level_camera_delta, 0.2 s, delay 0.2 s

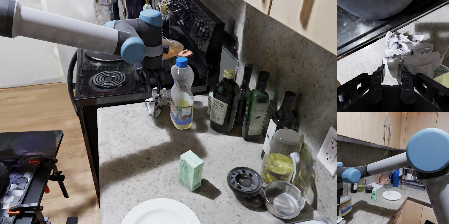R -59 605 967, 0 100 0, 97 0 -22, 30. Camera 719, 0 60 80, 100 0 0

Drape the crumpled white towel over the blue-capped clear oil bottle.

R500505499500500500500
